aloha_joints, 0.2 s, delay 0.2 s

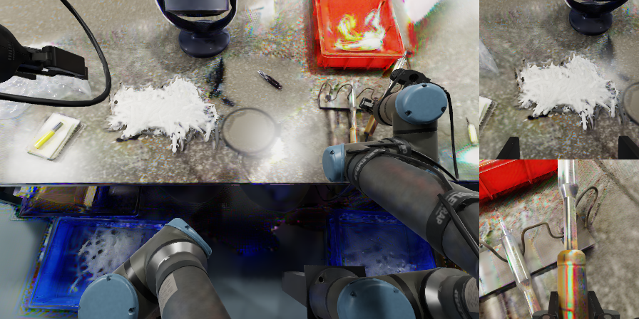R joints -83 -95 -137 -11 74 30, 504 -399 98, 47 -25 -84, -46 -89 0, 28. L joints -45 -55 -109 -86 71 42, 379 313 416, 47 -2 -88, -1 -100 2, 87. Camera 84 -3 769, 37 2 -93, 2 -100 -1
[-0.788, -0.960, -1.911, -1.506, 1.244, 0.727, 0.99, -1.444, -1.658, -2.396, -0.192, 1.288, 0.525, 0.32]

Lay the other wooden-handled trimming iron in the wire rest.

[-0.788, -0.960, -1.911, -1.506, 1.244, 0.727, 0.99, -1.191, -1.456, -2.622, -0.126, 1.356, 0.386, 0.00]
